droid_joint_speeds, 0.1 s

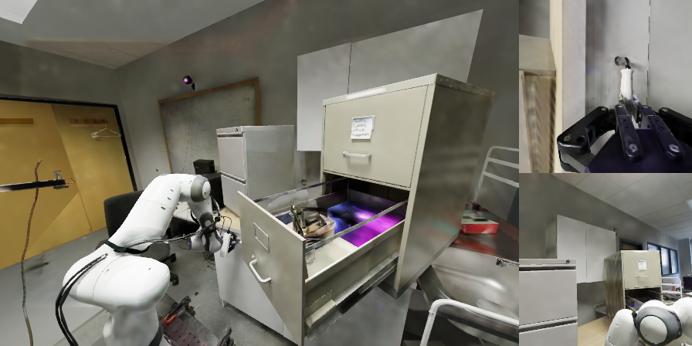R joints 21 50 6 -111 -129 126 62, 654 196 -84, 87 -25 -43, -45 -3 -89, 12. Camera -86 -495 639, 81 54 -24, 54 -84 -5

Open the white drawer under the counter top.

[0.03, -0.19, 0.11, -0.48, 0.01, -0.26, 0.19, 1.00]
